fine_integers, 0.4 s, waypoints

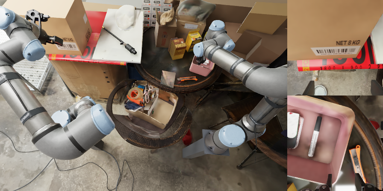R 558 -364 163, -3 0 -100, -100 5 3, 41. L 368 534 438, 48 1 -88, -1 -100 -2, 88. Camera -222 11 1081, 44 2 -90, 8 -100 2
55800,-36410,16306,21528,-22616,-331,4081,36787,53433,43808,-30317,272,-7738,8759

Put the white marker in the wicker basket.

63111,-43013,11186,18134,-25216,-697,4078,36787,53434,43810,-30317,272,-7738,8760
